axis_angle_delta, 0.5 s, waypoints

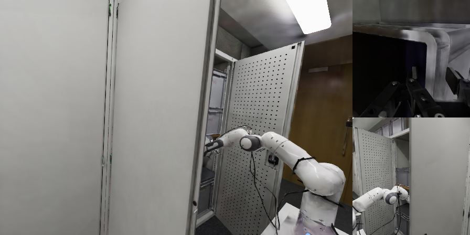R 914 -25 319, 65 0 -76, -76 -1 -65, 46. Camera -48 903 832, 80 -59 -9, -58 -81 9

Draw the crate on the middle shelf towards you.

position: -0.1 0.1 0.3; rotation: -0.68 -0.68 0.29 0.1; gripper: 0.3
